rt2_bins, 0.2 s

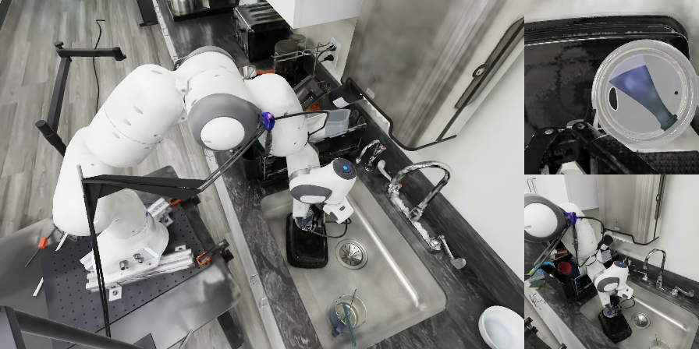R 530 -180 -81, -6 11 -99, 62 78 5, 85. Camera 120 -489 841, 32 51 -80, 85 -53 0

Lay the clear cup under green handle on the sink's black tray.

0 128 127 127 128 128 128 0
